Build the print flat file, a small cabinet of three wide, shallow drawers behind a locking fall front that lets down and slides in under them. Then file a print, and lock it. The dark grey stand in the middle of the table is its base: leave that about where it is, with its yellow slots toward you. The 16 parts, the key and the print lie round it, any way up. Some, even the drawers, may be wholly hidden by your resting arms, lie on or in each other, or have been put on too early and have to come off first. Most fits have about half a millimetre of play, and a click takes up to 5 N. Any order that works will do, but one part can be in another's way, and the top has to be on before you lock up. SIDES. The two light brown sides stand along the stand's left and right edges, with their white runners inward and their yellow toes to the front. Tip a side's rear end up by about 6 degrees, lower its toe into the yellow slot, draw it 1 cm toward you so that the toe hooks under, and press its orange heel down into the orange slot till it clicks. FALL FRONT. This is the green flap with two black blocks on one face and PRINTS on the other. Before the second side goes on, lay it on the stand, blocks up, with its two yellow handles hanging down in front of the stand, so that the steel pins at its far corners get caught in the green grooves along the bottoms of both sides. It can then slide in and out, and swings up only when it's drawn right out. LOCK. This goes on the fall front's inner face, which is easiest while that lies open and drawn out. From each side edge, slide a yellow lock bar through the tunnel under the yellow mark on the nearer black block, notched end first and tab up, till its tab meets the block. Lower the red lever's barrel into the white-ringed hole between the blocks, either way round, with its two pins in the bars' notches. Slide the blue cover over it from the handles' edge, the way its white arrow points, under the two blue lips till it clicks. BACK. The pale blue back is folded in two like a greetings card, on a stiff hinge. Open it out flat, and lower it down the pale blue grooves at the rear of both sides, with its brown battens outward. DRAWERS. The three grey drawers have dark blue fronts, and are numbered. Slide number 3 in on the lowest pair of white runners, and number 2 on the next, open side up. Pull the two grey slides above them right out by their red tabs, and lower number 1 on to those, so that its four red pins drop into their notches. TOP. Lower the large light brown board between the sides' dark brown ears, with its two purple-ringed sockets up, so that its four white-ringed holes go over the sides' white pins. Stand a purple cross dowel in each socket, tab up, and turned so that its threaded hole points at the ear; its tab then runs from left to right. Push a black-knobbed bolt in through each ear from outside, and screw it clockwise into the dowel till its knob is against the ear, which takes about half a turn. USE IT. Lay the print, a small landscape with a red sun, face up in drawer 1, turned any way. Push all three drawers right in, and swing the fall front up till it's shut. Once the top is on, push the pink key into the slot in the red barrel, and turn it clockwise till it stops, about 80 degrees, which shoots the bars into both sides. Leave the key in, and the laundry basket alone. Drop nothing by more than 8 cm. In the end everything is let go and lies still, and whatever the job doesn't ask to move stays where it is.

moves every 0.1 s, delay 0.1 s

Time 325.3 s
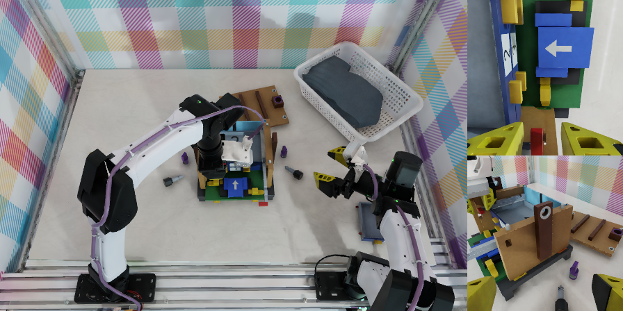C560 R552695358422521559560500580069 L487709360507600499503499400027

L495506501
L496501502
L495500501
L494501501
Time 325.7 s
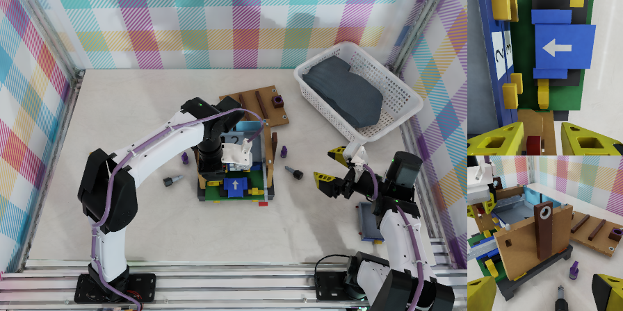C560 R552695358422521559560500580069 L487711360507600499503499400027

L494501500
L495500500
L496499501
L497499500
